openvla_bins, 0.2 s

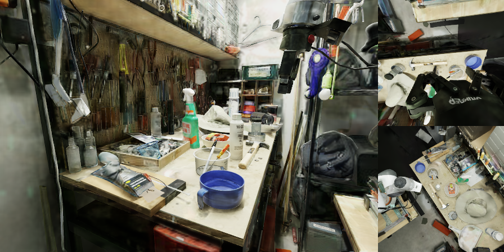R 268 -91 527, -11 96 26, -56 16 -81, 88. Camera 260, -2 -98 -19

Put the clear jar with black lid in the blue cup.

137 128 172 126 129 125 255
